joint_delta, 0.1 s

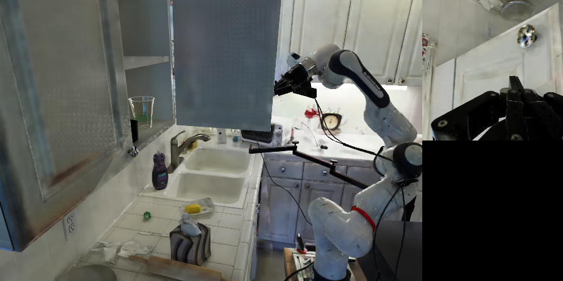R joints 20 -65 -39 -102 2 95 -42, 242 -258 597, 78 38 -49, -44 90 -1, 0. Camera 358 871 811, 9 -94 -34, -100 -9 0

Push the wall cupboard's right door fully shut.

R507499496494495508503501
